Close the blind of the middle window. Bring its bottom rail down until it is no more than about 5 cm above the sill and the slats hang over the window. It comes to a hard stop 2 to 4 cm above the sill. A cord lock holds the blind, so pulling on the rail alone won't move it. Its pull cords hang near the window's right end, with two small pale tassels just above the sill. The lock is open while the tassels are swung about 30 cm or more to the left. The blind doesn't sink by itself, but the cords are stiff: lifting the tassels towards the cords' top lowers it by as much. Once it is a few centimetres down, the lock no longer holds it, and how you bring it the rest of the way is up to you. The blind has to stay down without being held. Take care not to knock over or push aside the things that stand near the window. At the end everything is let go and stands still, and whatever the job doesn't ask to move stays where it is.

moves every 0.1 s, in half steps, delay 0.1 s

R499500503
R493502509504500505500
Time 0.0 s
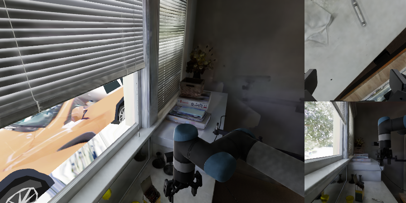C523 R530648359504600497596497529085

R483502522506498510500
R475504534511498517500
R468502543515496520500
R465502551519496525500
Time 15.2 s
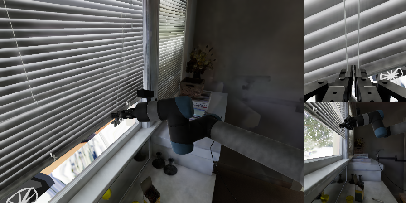C523 R462578399409529530539538584003

R511486526
R511486528504500498497
R511486528504500498497
R511486528
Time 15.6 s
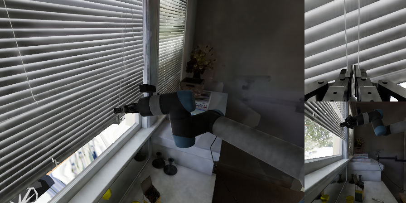C523 R464575403409529531540535585003

R511488528503500497497
R511488528
R509488527503500497497
R509488527503500497497
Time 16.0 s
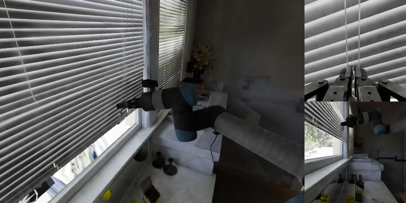C523 R467571407410529531540533585003

R510488529
R510488530503500497497
R510488529503500497497
R510488529
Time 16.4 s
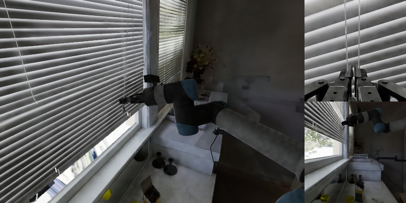C523 R469568412410530532541530586003

R510488529504498498497
R510488529504498498497
R509490527503500497497
R511488528503500497497
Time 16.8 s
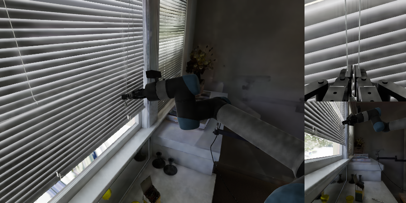C523 R471565416410530533541527587003

R511488528
R510486530506500498497
R510488529
R510488529505500496497
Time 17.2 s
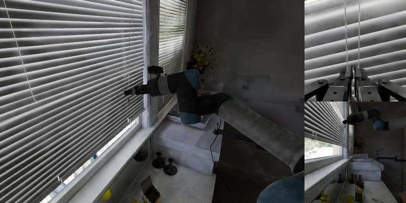C523 R473562421411530534541525588003

R511488528
R510486529505498496497
R510488529
R510488529505500496497
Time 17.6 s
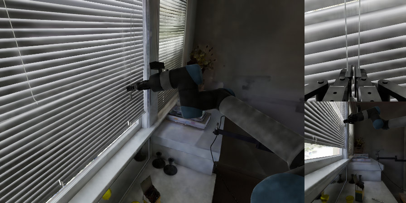C523 R475559425411531534542521588003

R509488527
R510486529505500496497
R508486529506500498497
R508486529506500498497
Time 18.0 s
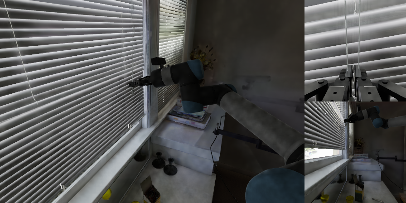C523 R477555429412532535542518589003

R508486529506500498497
R510486529
R510486529505498496497
R509486527503500497497
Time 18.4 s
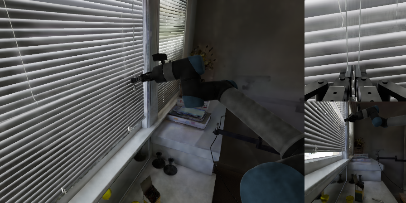C523 R479552434412532537543514589003

R507486527506500498497
R507486527506500498497
R505484528506498498497
R507482527505500496497
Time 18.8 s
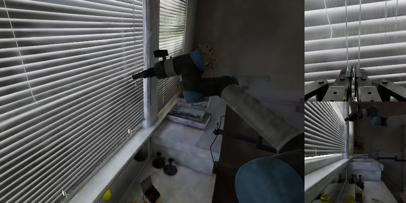C523 R480549438413532538543510590003

R505484528506500498497
R508486529506500498497
R505486528506498498497
R506482526506500498497
